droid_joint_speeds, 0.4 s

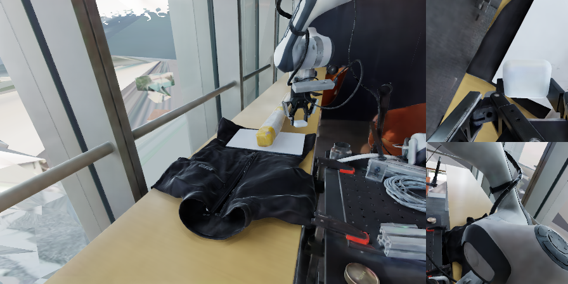R joints 6 34 -41 -120 35 140 0, 461 -330 84, -3 2 -100, 86 51 -2, 51. Camera 357 552 408, 47 -78 -42, -87 -48 -9

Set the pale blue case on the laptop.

[-0.07, 0.10, 0.09, 0.03, 0.07, 0.07, -0.04, 0.88]
